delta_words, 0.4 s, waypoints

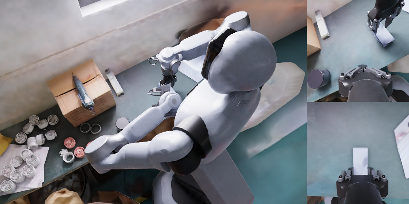R 86 1236 837, 5 100 8, 84 -9 54, 49. L 23 1214 684, -16 91 39, 99 13 11, 0. Camera 1311, 0 86 52, 100 0 0

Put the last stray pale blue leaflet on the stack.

R left 1 down 4 away 1 tipaway 0 close 11 L right 6 down 1 away 9 tipaway 0
